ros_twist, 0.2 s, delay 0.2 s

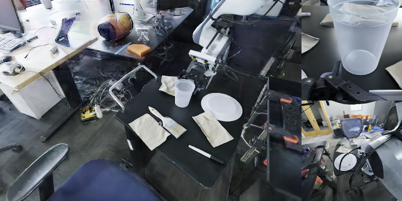R 550 -49 41, 17 92 -36, 98 -18 0, 88. Camera 425 588 577, 32 -64 -70, -90 -44 -1

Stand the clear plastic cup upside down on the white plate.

twist: {linear: {x: 0.001, y: 0.081, z: -0.002}, angular: {x: 0.00, y: 0.00, z: 0.13}}
gripper: {position: 0.088}
